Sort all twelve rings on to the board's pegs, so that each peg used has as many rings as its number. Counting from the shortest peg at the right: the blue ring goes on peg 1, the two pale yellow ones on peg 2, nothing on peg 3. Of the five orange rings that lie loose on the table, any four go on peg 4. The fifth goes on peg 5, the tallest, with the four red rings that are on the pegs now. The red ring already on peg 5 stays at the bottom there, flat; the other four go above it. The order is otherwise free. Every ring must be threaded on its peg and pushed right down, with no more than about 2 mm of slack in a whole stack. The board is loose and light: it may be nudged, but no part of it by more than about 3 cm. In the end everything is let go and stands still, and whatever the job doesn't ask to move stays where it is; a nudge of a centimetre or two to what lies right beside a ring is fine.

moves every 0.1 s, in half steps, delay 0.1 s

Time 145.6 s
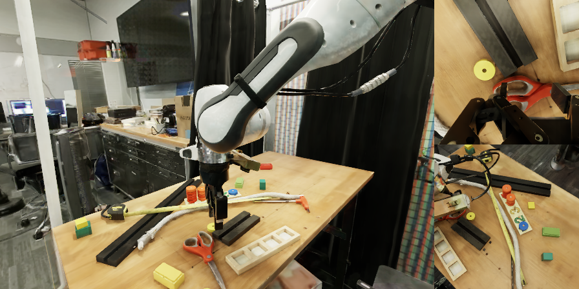C514 R497588378499600497525498403057e586465324

R507482420506504496500
R507482418506504498500
R505482416506506498500
R505484408506506498500
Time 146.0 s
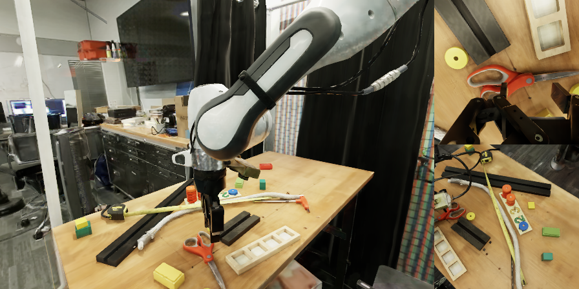C514 R495588366499600497525497403057e588464321

R508484426506506498500
R506486424506506498500
R507488422506506498500
R503490410506506498500
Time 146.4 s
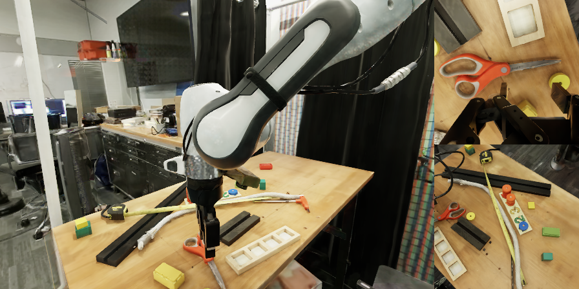C514 R492588354500600497524497403057e589464318

R506490428506506498500
R508500436506506498500
R512510448506506498500
R511516454506506498500
